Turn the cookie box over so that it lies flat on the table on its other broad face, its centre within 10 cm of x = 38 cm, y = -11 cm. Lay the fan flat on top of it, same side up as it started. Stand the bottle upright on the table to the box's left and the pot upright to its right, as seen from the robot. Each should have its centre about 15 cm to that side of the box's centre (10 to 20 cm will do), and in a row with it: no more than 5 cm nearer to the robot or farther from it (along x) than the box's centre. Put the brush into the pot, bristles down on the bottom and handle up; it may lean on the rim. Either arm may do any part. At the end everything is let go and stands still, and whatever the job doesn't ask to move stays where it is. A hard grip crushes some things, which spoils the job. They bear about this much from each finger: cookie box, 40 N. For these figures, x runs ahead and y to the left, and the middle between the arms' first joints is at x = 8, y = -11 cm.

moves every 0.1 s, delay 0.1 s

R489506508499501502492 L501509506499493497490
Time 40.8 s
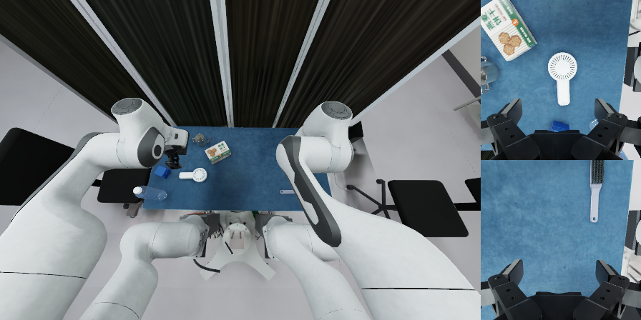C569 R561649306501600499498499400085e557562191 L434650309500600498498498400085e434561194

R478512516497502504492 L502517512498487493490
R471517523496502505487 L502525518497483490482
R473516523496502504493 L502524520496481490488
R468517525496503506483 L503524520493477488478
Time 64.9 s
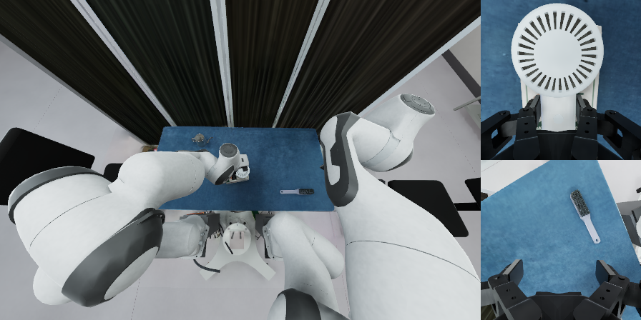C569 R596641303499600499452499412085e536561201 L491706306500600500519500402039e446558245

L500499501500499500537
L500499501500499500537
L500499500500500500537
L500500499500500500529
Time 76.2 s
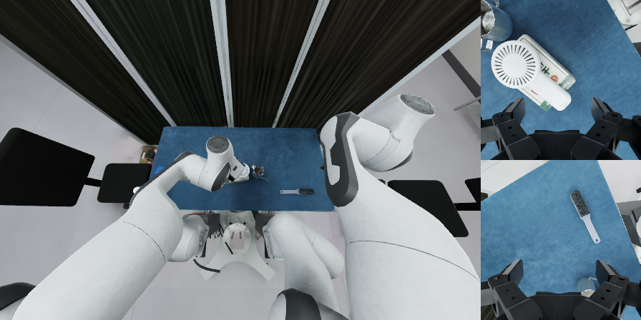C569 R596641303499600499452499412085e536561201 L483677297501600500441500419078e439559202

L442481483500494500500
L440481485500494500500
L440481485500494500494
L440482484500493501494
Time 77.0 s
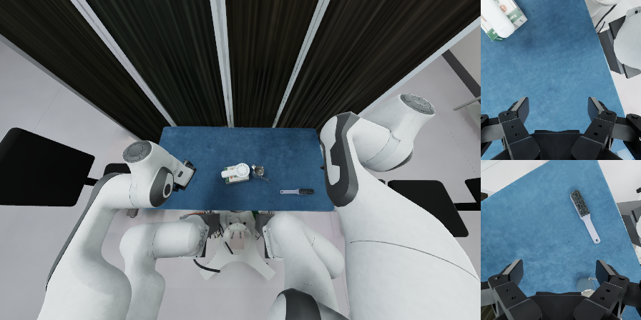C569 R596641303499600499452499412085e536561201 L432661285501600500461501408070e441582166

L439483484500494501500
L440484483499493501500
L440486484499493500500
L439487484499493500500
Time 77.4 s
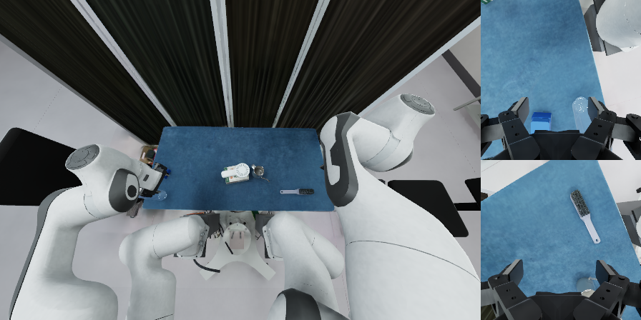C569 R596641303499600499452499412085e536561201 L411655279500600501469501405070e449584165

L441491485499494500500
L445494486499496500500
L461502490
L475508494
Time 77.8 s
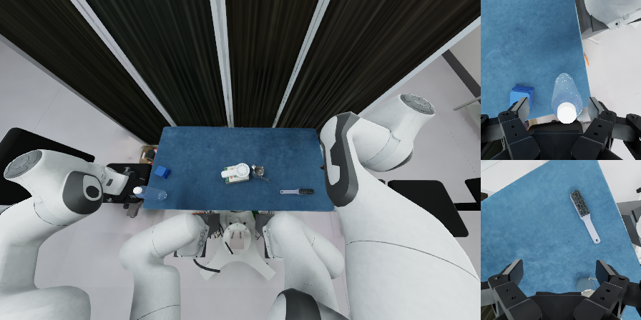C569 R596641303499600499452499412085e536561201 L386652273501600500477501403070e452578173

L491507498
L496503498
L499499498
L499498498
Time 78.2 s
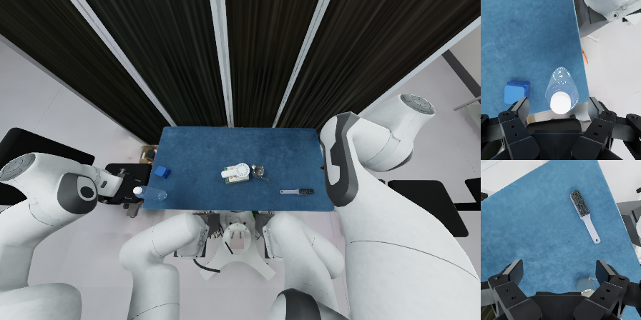C569 R596641303499600499452499412085e536561201 L384654273501600500476501403070e451576175

L499499498
L500499498
hold
hold
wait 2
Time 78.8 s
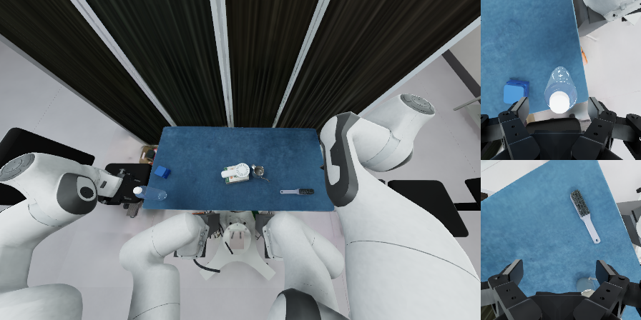C569 R596641303499600499452499412085e536561201 L384654272501600500476500403070e451575175

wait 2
L493505502
L485511503
L486520503
L494523502
L500515501
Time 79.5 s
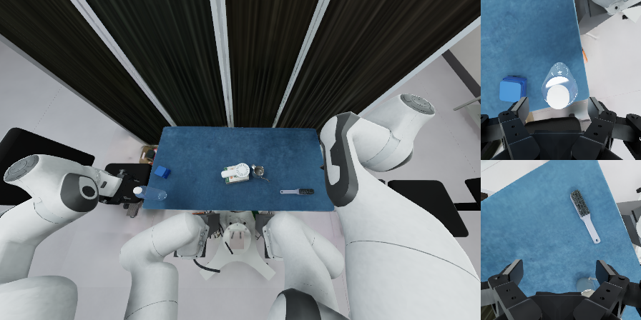C569 R596641303499600499452499412085e536561201 L380660273501600500476500403070e449572178

L499511501
L497509501
L499508501500500500460
L499504501500500500460
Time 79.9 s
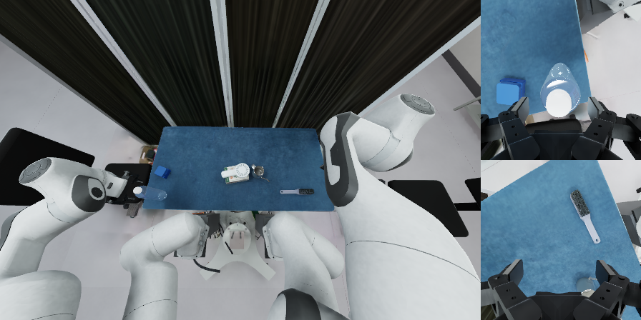C569 R596641303499600499452499412085e536561201 L380664273501600500476500403068e449571179

L499500500500500501460
L499500500500500500460e497502496
L500500500500499500460
L500500501500499500464
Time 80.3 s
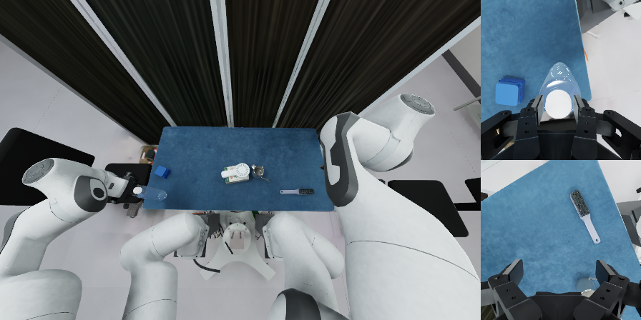C569 R596641303499600499452499412085e536561201 L380664273500600500476500403033e448571180

L500500500500500500470
L500500500500500500471
L500494500500500500471
L500489500
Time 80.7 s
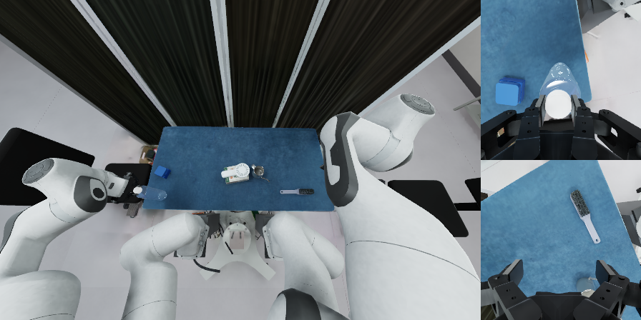C569 R596641303499600499452499412085e536561201 L380664273501600500477500403029e448571179

L500482501
L499479501
L500486501
L500494501
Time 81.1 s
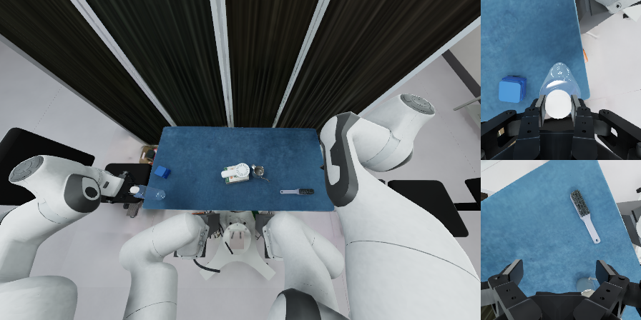C569 R596641303499600499452499412085e536561201 L379658273500600500476500403029e448573177

hold
L500498501
L499497501
L499497501
L499498501
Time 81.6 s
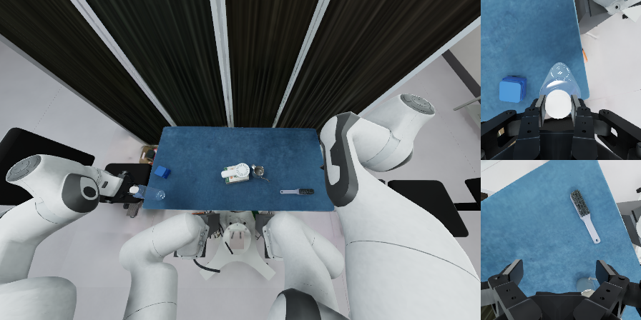C569 R596641303499600499452499412085e536561201 L380658273500600500476500403029e448573177

hold
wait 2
L505495502
L510491504
L522490510
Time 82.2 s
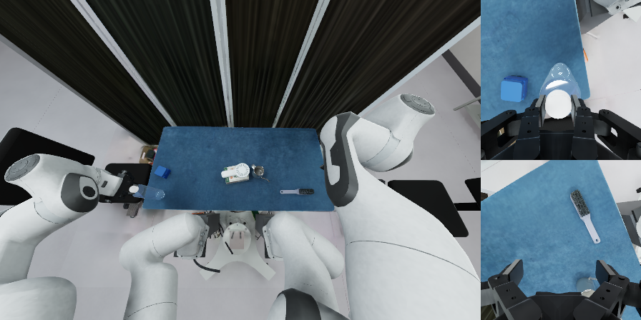C569 R596641303499600499452499412085e536561201 L381656274500600500476500403029e448573176

L530492513
L540495517
L543496518
L545498519
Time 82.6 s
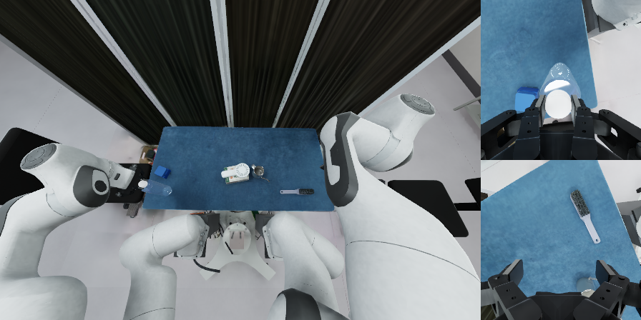C569 R596641303499600499452499412085e536561201 L396653281500600500476500403029e448576174

L544499519
L544500519
L543500519
L543501520
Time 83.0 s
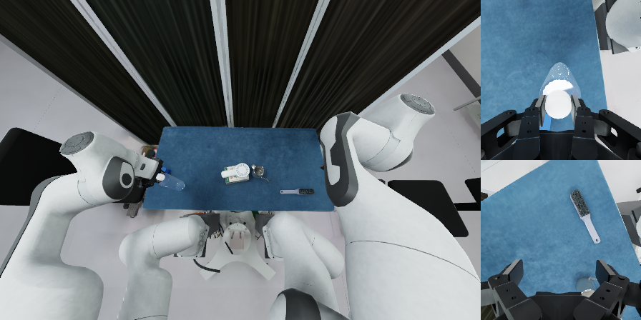C569 R596641303499600499452499412085e536561201 L413653287500600500476500403029e445576173

L543501521
L543501521
L543501521
L543503521
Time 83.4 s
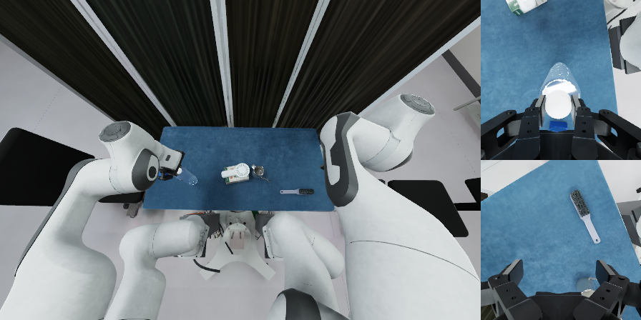C569 R596641303499600499452499412085e536561201 L431653295500600500476500403029e440572177

L543504521
L542507520
L540508520
L533512517
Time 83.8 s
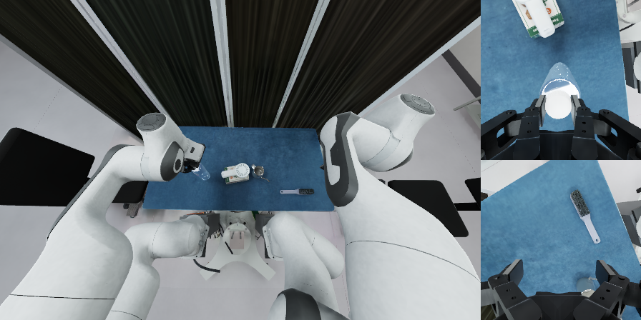C569 R596641303499600499452499412085e536561201 L450656303500600500476500403029e439565186

L526514514
L512516507
L504515504
L498511501
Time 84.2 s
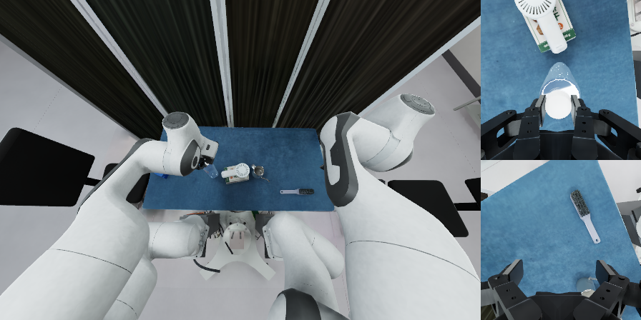C569 R596641303499600499452499412085e536561201 L459662308500600500476500403029e439561196

L498509501
L499504501501500500540
L499501501501500500540
L499500501500500500540
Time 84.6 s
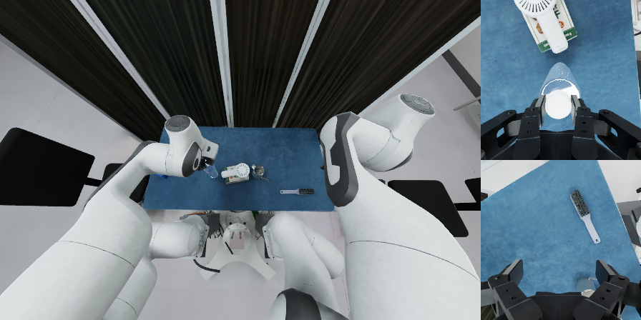C569 R596641303499600499452499412085e536561201 L459664308500600500476501403034e439560197

L498502499499500500537
L498503499499500500528
L498503499500499500519
L498502500500500500510
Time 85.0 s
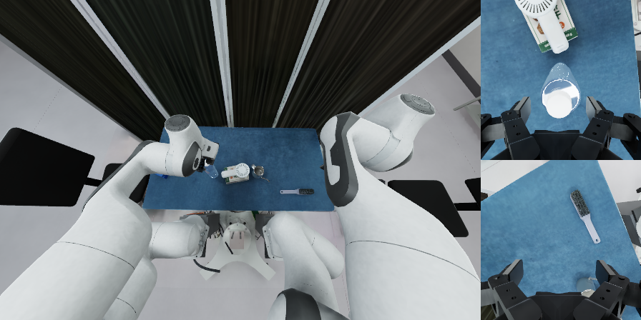C569 R596641303499600499452499412085e536561201 L459664308500600500476500403070e439560197

L498501500
hold
hold
hold
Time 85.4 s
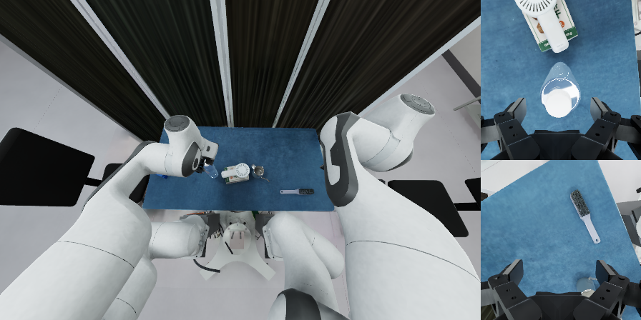C569 R596641303499600499452499412085e536561201 L459664308500600500476501403076e439561196

hold
L500491500
L500481500
L507478498
L513482495
L533497491500498498500
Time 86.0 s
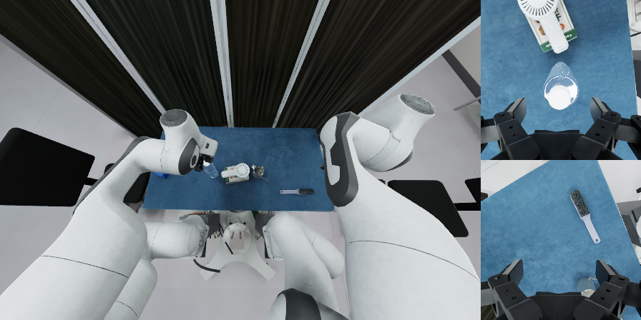C569 R596641303499600499452499412085e536561201 L461657307500600500476500403076e439561194

L547505489500497496500
L557514487500497495493
L557517488500497495493
L557519489500497495493
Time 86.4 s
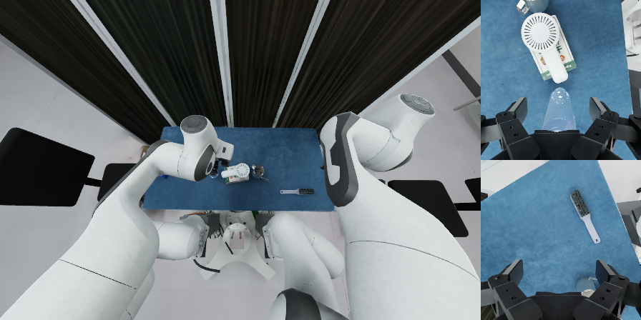C569 R596641303499600499452499412085e536561201 L480660303505600500479501402071e438561195

L557519488500497495500
L557519488500496495495
L557519488500496495500
L557520489500497495494
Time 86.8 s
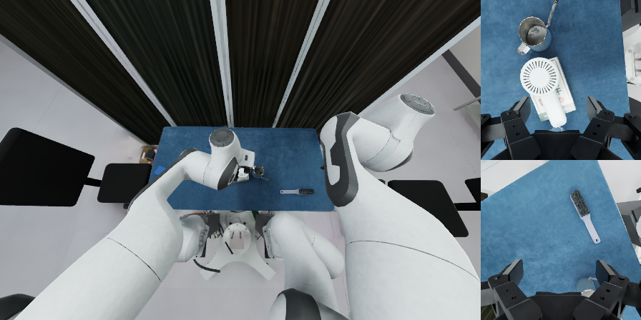C569 R596641303499600499452499412085e536561201 L503667297512599500484502401065e440558203

L557521489499497494500
L556522489499497494495
L556521488500497495500
L557521488500496495495
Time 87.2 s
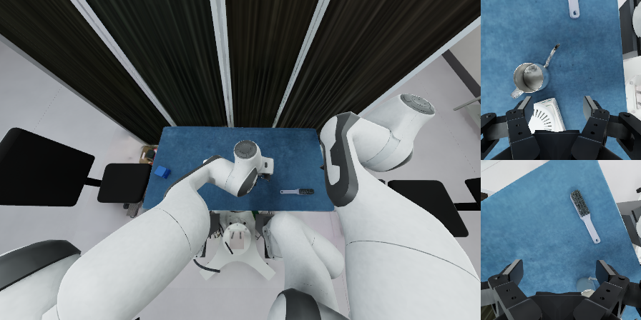C569 R596641303499600499452499412085e536561201 L529677291521598500489502401057e446556220

L556522489500496495500
L555523491499497495495
L555524490499497495500
L556523490499497495500
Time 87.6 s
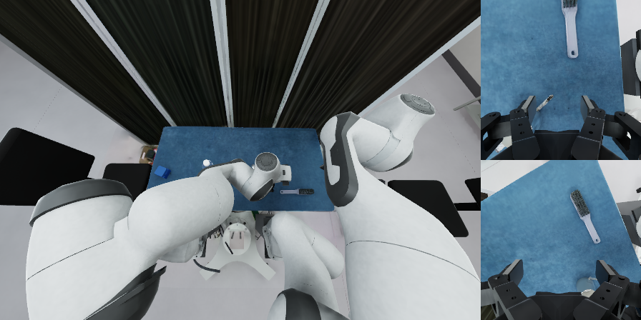C569 R596641303499600499452499412085e536561201 L549685287527596500493502400052e453558239

L555525489500497495500
L554526489500497495500
L554526489500496495500
L549528491499497496500
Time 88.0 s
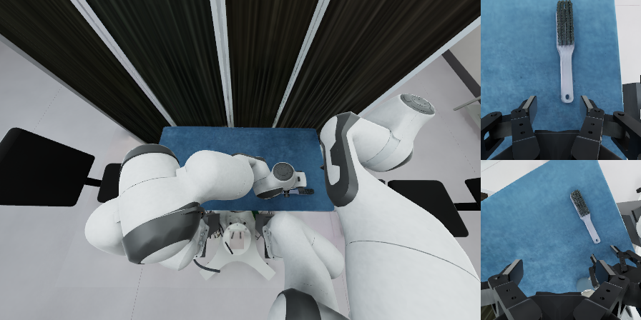C569 R596641303499600499452499412085e536561201 L571696281534594500498501400051e465568258

L545529493500498497500
L530524497
L518519498
L505508500
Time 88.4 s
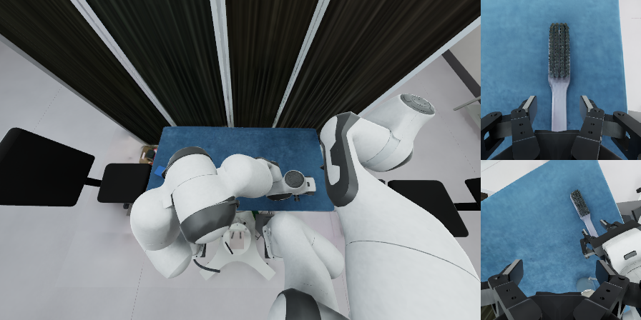C569 R596641303499600499452499412085e536561201 L587707278537593500500500400051e479578261

L502502501
hold
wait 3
L499508499500500500490
L497516500500500500490
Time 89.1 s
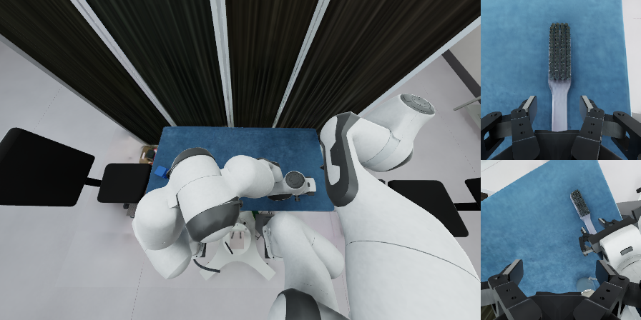C569 R596641303499600499452499412085e536561201 L587709278537593501500501400048e482581262

L498524500500500500489
L500524501
L502515501
L502508501
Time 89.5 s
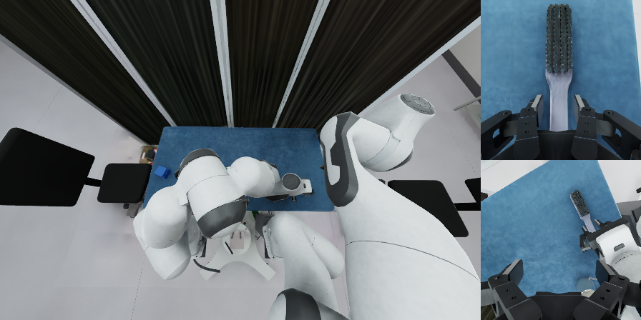C569 R596641303499600499452499412085e536561201 L587718278537593500500500400036e485584263

L500503501500500499464
L500502500500500499464
L500502499500500500467
L500501500500500500477
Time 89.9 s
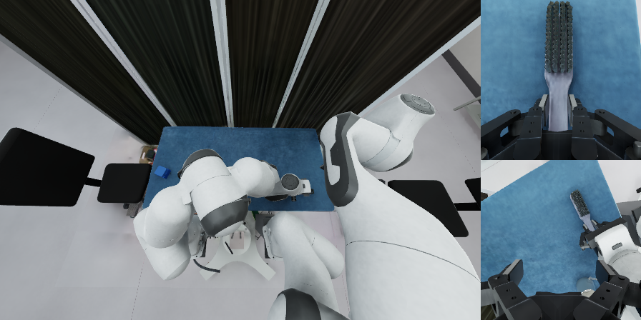C569 R596641303499600499452499412085e536561201 L587718278538593501500501400023e486585263

L500501500500500500478
L500501500500500500478
L500491500
L500481500
L499470500
L498467500
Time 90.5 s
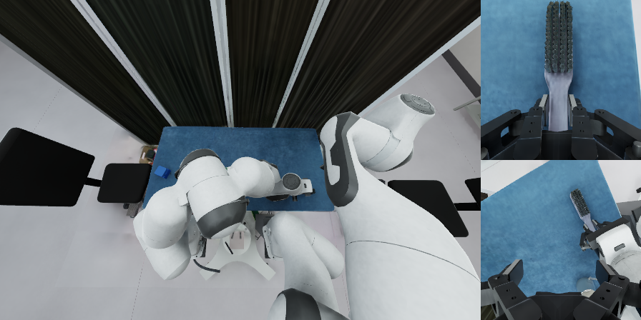C569 R596641303499600499452499412085e536561201 L587714279538593501500501400022e484583262

L498482499
L499495499
L500503498
hold
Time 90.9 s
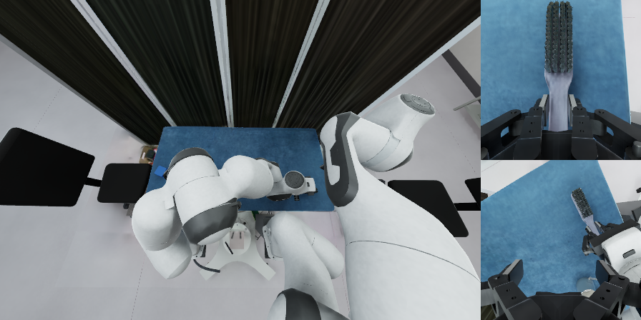C569 R596641303499600499452499412085e536561201 L587708278537593501500501400022e480578261

L501498501
hold
hold
hold
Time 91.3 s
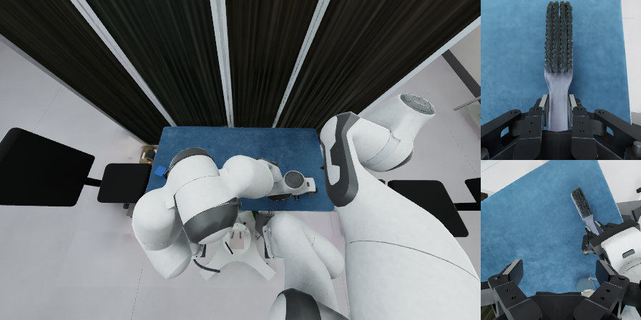C569 R596641303499600499452499412085e536561201 L587707278538593501500501400022e480578261

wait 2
L498492500497498501490
L496484501494496501490
L490476505488490502490
L485476507482486503490
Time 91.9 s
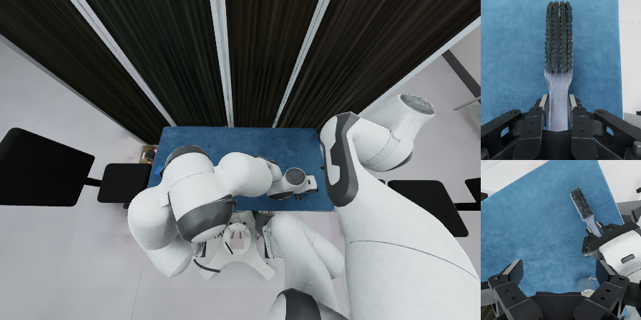C569 R596641303499600499452499412085e536561201 L585702279537593495509491401022e475576263

L481478508479485504490
L481478509479485505490
L481478509479485506490
L481478509479485507490
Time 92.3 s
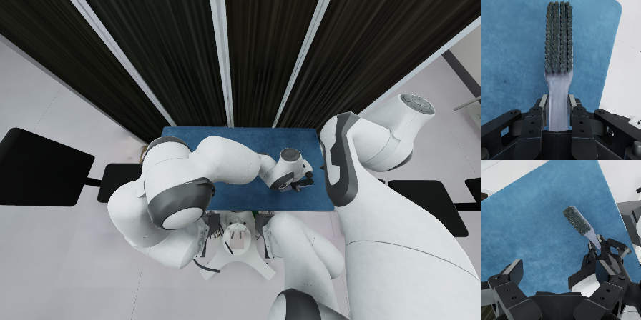C569 R596641303499600499452499412085e536561201 L577693283533591475533464413022e464573268

L479480511479484508490
L478481511479484509490
L479481510480485510490
L479481511480486511490
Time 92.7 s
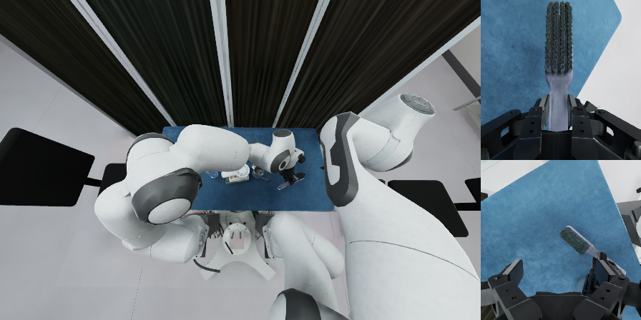C569 R596641303499600499452499412085e536561201 L568685288530584455558447438022e458572270

L478482513480486512490
L477483513480487513490
L478484513481487514490
L479484513481488514490
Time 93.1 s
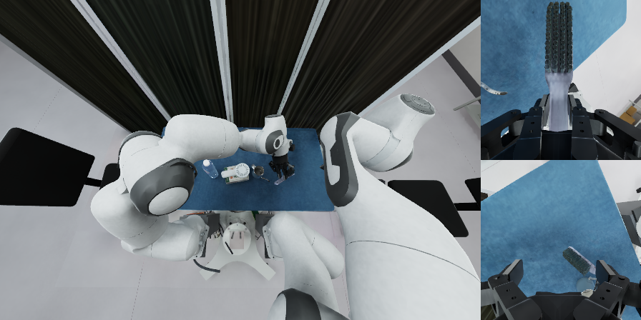C569 R596641303499600499452499412085e536561201 L558677293526574438578446468022e455573273

L478484514481488515490
L477484514481489516490
L477485515481490517490
L478485514481491518490
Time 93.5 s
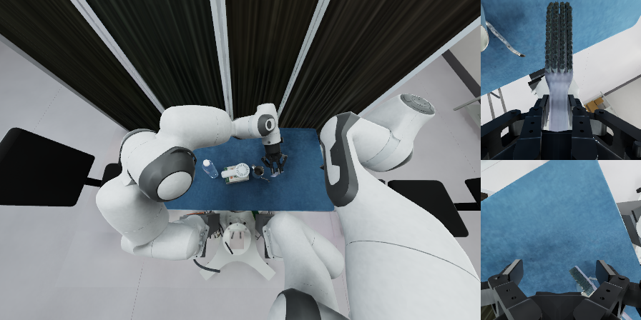C569 R596641303499600499452499412085e536561201 L548670298522560423592462496022e453577279

L477487515482492518490
L476487515482492519490
L476489514483493519490
L477492515484494517490
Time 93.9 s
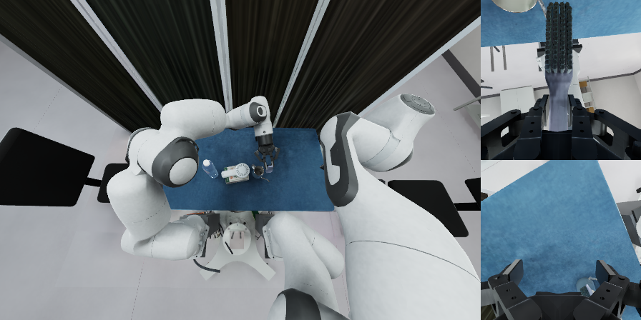C569 R596641303499600499452499412085e536561201 L538665304518543412598489515022e452583286

L483501512491497510490
L488508509497500504490
L494507503
L498503501
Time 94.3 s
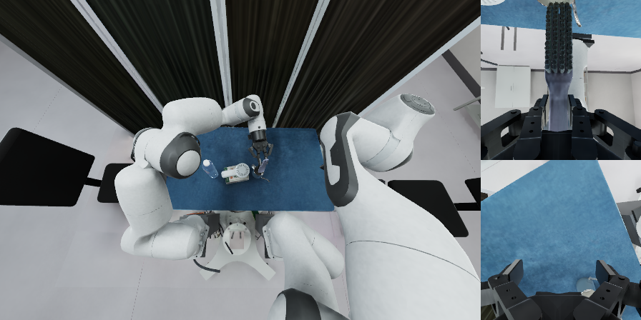C569 R596641303499600499452499412085e536561201 L533666307516537409598499518022e451587289

L500502501
L499502501
L499502501
hold
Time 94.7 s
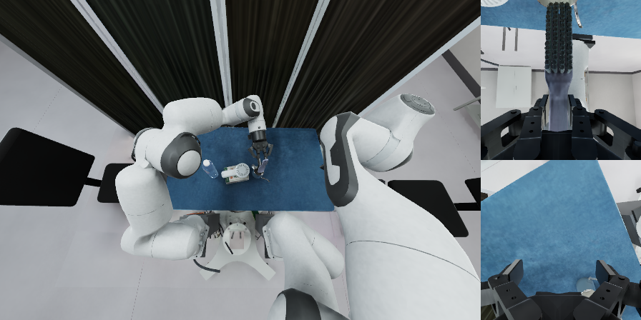C569 R596641303499600499452499412085e536561201 L532666307516537409598500517022e451587290

hold
hold
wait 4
L499507501
L498515503
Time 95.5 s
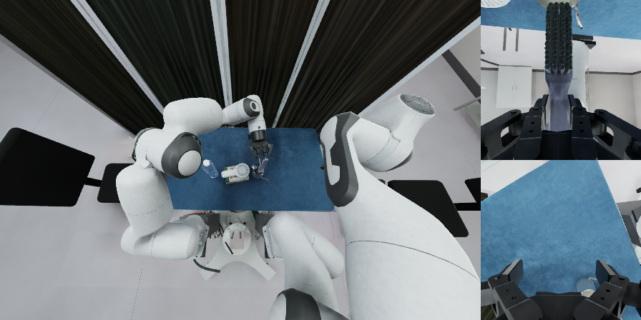C569 R596641303499600499452499412085e536561201 L532666307516537409599500517022e451588290

L499523503
L501524502
L501521500
L501519500
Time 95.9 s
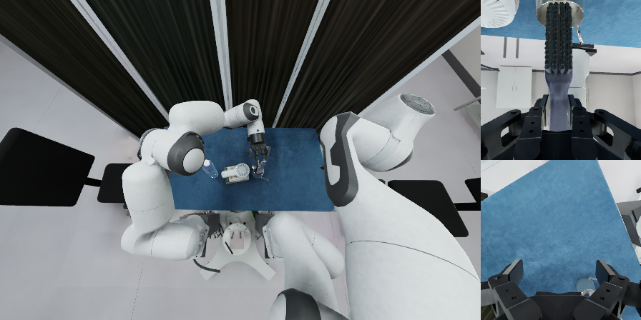C569 R596641303499600499452499412085e536561201 L532676308516537408599501517022e452592293

L500518500
L500517500
L500515500
L500513501
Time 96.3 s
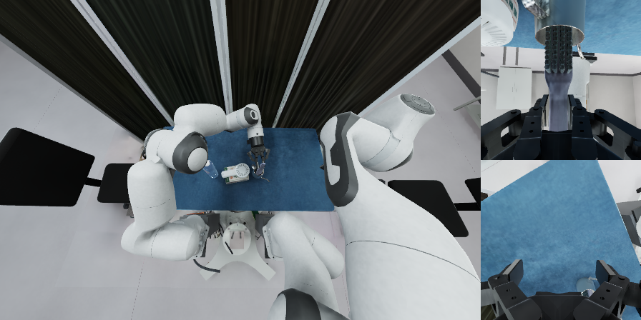C569 R596641303499600499452499412085e536561201 L532682308516537408599501517022e453595294

L500511501
L501510501
L501509500
L500508500
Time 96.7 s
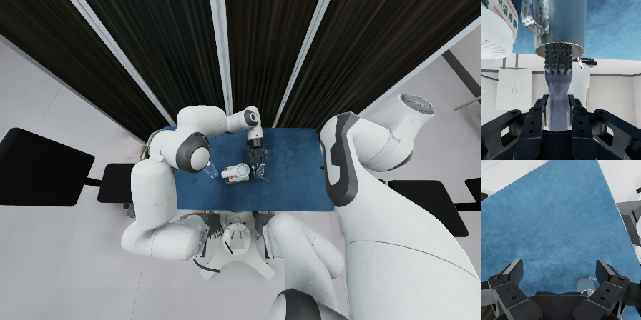C569 R596641303499600499452499412085e536561201 L532687308516537408599501517022e454597295

L500504500500500499536
L500501501500500499536
L500499501501499500536
L500499500500499500526
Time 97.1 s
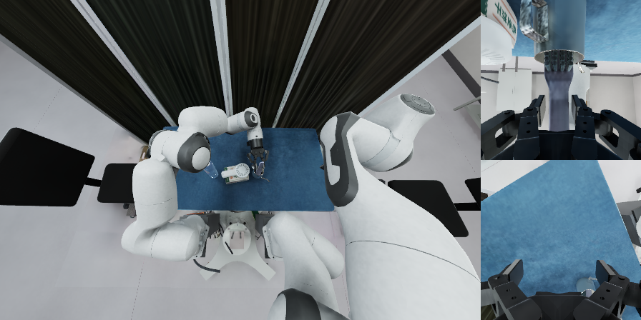C569 R596641303499600499452499412085e536561201 L532688308516537409599500517037e454598296

L500500499500500500517
L500500499500500500508
hold
hold
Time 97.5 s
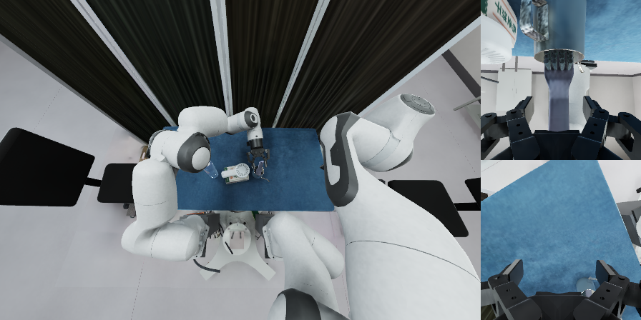C569 R596641303499600499452499412085e536561201 L532688308516537409598500517058e454598296

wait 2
L498494508
L497488517
L494479530
L493476536
L494477535
